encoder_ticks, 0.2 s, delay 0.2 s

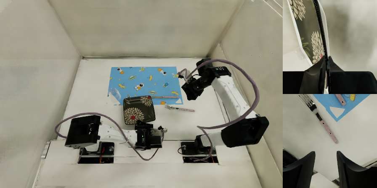R joints 7 83 79 -72 -14 -41, 268 -254 182, 21 27 -94, 76 -65 -1, 42. L joints -90 94 49 -32 -54 6, 142 49 74, 81 -12 -58, -59 -9 -80, 5. Camera -111 43 853, 50 -1 -86, -1 -100 0
2126,2989,2947,1233,1888,1579,42,1026,3117,2600,1686,1430,2113,5

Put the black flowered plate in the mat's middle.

2134,2962,2899,1291,1925,1727,42,1159,3075,2571,1930,1516,2375,0
